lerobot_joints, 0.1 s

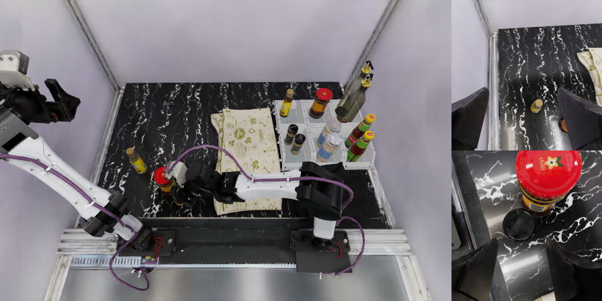R joints 73 105 69 1 0 0, 146 176 112, 24 78 -57, 95 -30 0, 61. L joints 55 82 127 -78 57 28, 249 439 475, 95 -9 -30, -9 -100 1, 86. Camera -189 13 951, 51 1 -86, 0 -100 -1
{"right_j1.pos": 73.1, "right_j2.pos": 105.1, "right_j3.pos": 68.8, "right_j4.pos": 1.4, "right_j5.pos": 0.1, "right_j6.pos": 0.4, "right_grip.pos": 71, "left_j1.pos": 54.9, "left_j2.pos": 82.0, "left_j3.pos": 127.2, "left_j4.pos": -77.8, "left_j5.pos": 56.7, "left_j6.pos": 27.7, "left_grip.pos": 100}

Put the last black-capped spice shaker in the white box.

{"right_j1.pos": 73.4, "right_j2.pos": 111.6, "right_j3.pos": 73.0, "right_j4.pos": 4.6, "right_j5.pos": 0.4, "right_j6.pos": 0.4, "right_grip.pos": 71, "left_j1.pos": 54.9, "left_j2.pos": 82.0, "left_j3.pos": 127.2, "left_j4.pos": -77.8, "left_j5.pos": 56.7, "left_j6.pos": 27.7, "left_grip.pos": 100}
